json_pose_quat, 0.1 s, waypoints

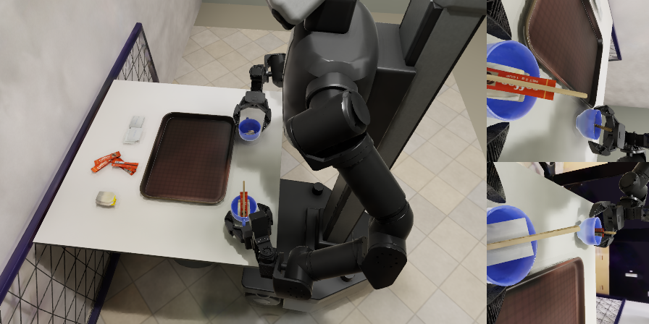R 213 -171 42, 1 94 -35, 100 -1 0, 92. L 185 158 43, 42 -84 -34, -90 -44 -1, 92. Camera 93 697 1053, 10 -58 -81, -99 -16 0
{"right": {"position": [0.213, -0.171, 0.042], "rotation": [0.401, -0.583, -0.578, -0.408], "gripper": 0.092}, "left": {"position": [0.185, 0.158, 0.043], "rotation": [0.302, 0.693, -0.433, 0.490], "gripper": 0.092}}

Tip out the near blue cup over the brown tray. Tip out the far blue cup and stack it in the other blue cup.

{"right": {"position": [0.213, -0.167, 0.042], "rotation": [0.401, -0.587, -0.572, -0.410], "gripper": 0.069}, "left": {"position": [0.186, 0.156, 0.040], "rotation": [0.300, 0.697, -0.431, 0.489], "gripper": 0.069}}
